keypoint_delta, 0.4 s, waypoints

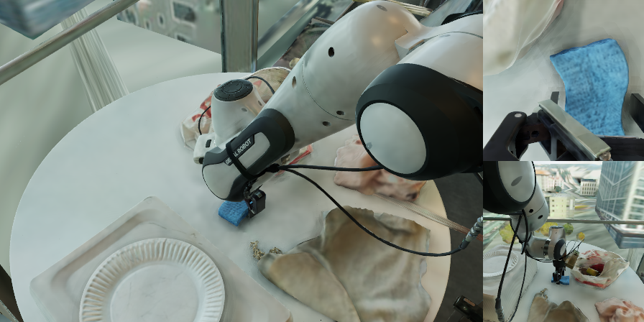R 3 800 637, 6 100 5, 62 0 -78, 69. Camera 813, 0 72 70, 100 0 0

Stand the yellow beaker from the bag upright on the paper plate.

R501499499503499496498499503
